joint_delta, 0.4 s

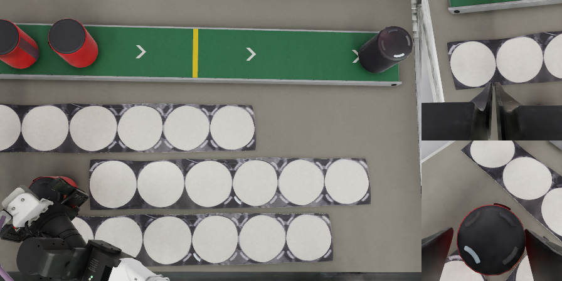R joints 73 142 116 0 25 12, 260 312 99, 64 65 -41, 71 -71 -2, 91. L joints 20 95 77 -34 16 19, 402 419 151, 63 -5 -77, -7 -100 0, 5. Camera 303 -12 878, 10 -3 -99, 1 -100 3

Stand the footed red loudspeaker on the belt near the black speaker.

R494544543484489495501 L500500500500500500499
